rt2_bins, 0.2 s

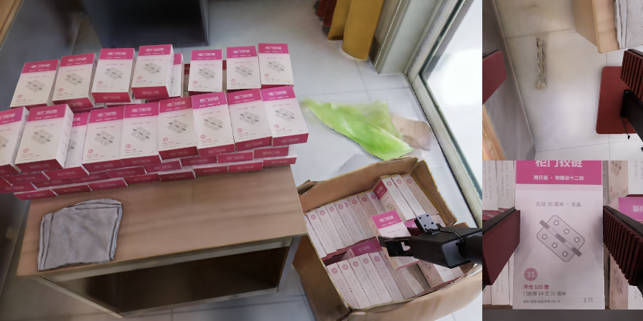R 510 -330 318, 41 15 -90, 35 -94 0, 60. L 372 464 682, 1 -1 -100, 0 -100 1, 86. Camera 221 -10 1075, 54 5 -84, 6 -100 -3

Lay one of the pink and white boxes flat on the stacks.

0 167 157 165 130 129 122 91 128 128 128 128 128 128 0
